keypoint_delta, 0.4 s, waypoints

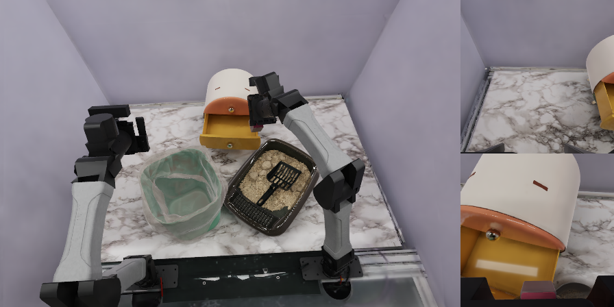R 83 706 576, -25 76 60, 96 14 23, 35. L -305 631 452, -5 49 87, 100 0 6, 73. Camera 925, -1 84 54, 100 1 0

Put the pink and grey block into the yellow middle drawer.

R438522514516493518494491507 L500500500500501500500501500
